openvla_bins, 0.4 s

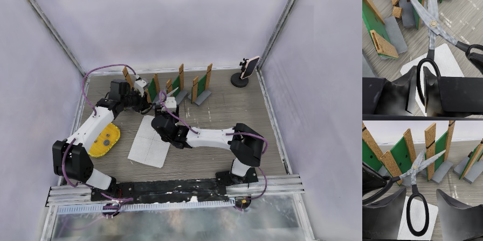R -70 -58 901, -8 -79 61, 100 -3 10, 52. L -169 -82 946, 61 -19 77, 70 57 -42, 10. Camera 977, -2 -46 -89

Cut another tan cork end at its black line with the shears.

129 128 128 128 128 129 150 128 128 129 128 129 128 0
